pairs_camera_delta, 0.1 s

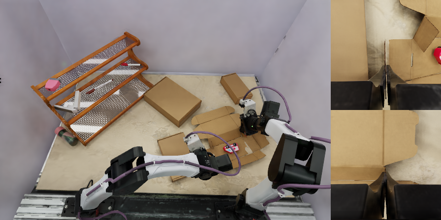R 377 95 924, -23 -1 97, 93 -28 22, 1. L 166 222 843, 6 -14 99, 88 -47 -12, 1. Camera 856, 0 -56 -83

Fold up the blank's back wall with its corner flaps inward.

R: position x=+2 y=-2 z=-11 rotation rx=+12.3 ry=-3.7 rz=+1.6 grip=-1 | L: position x=+0 y=+0 z=+0 rotation rx=-0.1 ry=+0.1 rz=+0.0 grip=-1
